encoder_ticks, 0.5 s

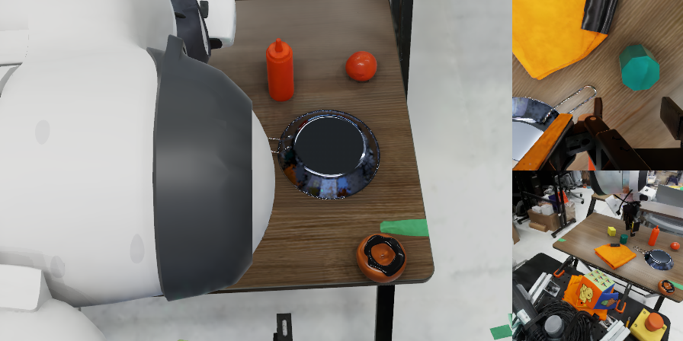R joints 6 35 -5 -111 -15 151 61, 641 -2 73, 10 -16 -98, 72 70 -4, 58. Camera 88 -87 930, 47 0 -88, 1 -100 0
2115,2448,1995,782,1878,3762,2737,58

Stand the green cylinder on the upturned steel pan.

1995,2454,2121,828,1970,3670,2488,58
